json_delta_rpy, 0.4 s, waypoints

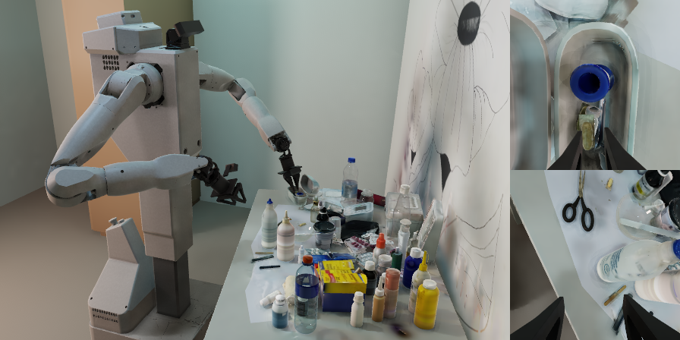R 407 -163 178, 43 51 -74, 90 -25 35, 47. L 484 332 53, 36 -10 -93, -76 -60 -23, 18. Camera 1026 -1645 886, -33 88 -34, 94 35 0

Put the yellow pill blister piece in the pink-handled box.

{"right": {"position": {"x": 0.0, "y": -0.3, "z": -0.1}, "rotation": {"roll": -0.1, "pitch": -0.2, "yaw": 0.5}}, "left": {"position": {"x": 22.4, "y": -64.7, "z": 33.3}, "rotation": {"roll": 5.4, "pitch": -1.1, "yaw": -17.8}, "grip": 0.27}}
